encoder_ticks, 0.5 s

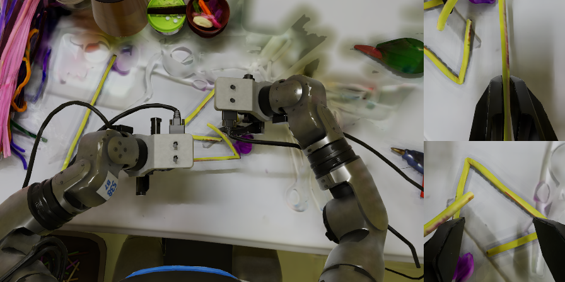R joints -49 -31 33 22 0 18 67, 297 -52 47, 1 62 -78, 100 -3 -1, 59. L joints -40 46 -42 -29 -3 60 -58, 209 31 64, -2 -54 -84, -100 -1 3, 5. Camera 151 2 795, 12 -4 -99, 0 -100 4
1494,1701,2423,2303,2051,2249,2816,59,1591,2569,1572,1716,2009,2726,1393,5

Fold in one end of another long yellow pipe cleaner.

1467,1693,2412,2367,2064,2187,2851,20,1597,2569,1579,1718,2007,2701,1395,0
